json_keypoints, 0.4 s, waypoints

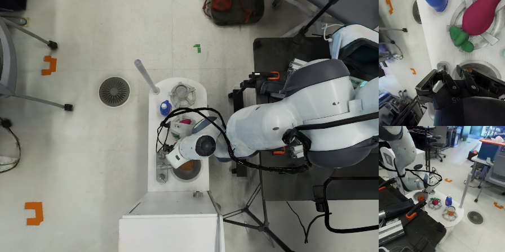R 664 157 66, 39 4 -92, -92 8 -39, 37. Camera 581 166 1035, 0 -13 -99, -100 -3 0
{"arm": {"points": [617.2, 152.9, 176.2, 690.5, 155.0, 77.0, 638.2, 159.4, 54.8]}}

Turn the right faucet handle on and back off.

{"arm": {"points": [627.6, 153.2, 158.0, 703.7, 157.0, 61.1, 652.7, 158.5, 37.4]}}
